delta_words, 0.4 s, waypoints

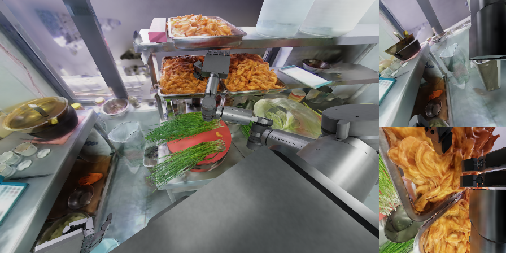R 100 363 726, -4 91 42, -83 20 -51, 44, tips -108 -47 146, -122 -92 147, -101 -111 147, -52 -80 41, -35 -101 41. L -519 717 38, -68 36 64, 69 3 72, 168, tips -105 4 160, -204 186 113, -181 211 113, -46 83 41, -28 103 40. Base. Head -32 48. Camera 776, 0 74 67, 100 0 0

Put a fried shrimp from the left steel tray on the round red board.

R left 7 down 25 away 23 ccw 1 close 2t500499500i500500500m500500500r500500500l500500499 Lt500500500i500500501m500500500r500500500l500500500 E501500
